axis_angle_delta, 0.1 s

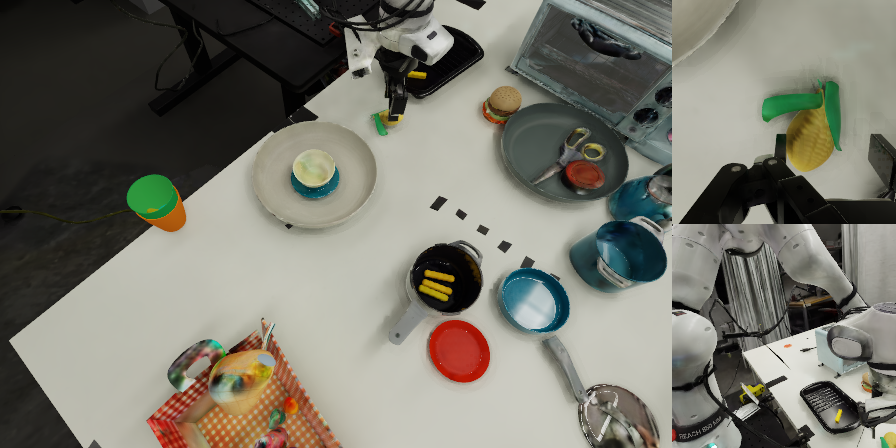R 403 -226 39, 1 2 -100, -69 72 0, 62. Camera 699 -755 654, -29 34 -89, 76 65 0

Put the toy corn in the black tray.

position: 0.4 -0.5 -1.5; rotation: -0.91 0.42 0.03 0.9; gripper: 6.2
